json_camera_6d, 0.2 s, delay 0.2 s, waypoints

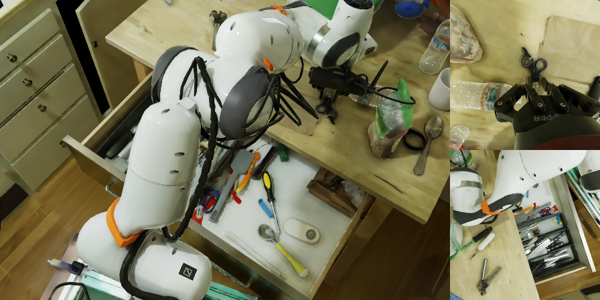R 292 -152 1272, 0 52 86, -95 -27 16, 35. Camera 1032, 0 -51 -86
{"arm": {"position": [0.292, -0.152, 1.272], "rotation": [-0.313, 0.814, -0.489, -0.950, -0.266, 0.165], "gripper": 0.035}}

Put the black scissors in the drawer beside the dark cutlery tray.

{"arm": {"position": [0.296, -0.149, 1.268], "rotation": [-0.295, 0.818, -0.494, -0.955, -0.255, 0.148], "gripper": 0.035}}
